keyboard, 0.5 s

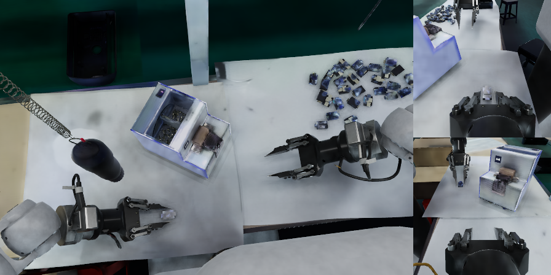R 148 828 180, -77 64 -8, -10 0 99, 45. L -93 866 69, 76 64 12, 16 0 -99, 29. Camera 879, 0 96 29, 100 0 0

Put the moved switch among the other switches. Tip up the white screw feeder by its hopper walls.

R> a13 f1 s11 L> a10 r16 s1
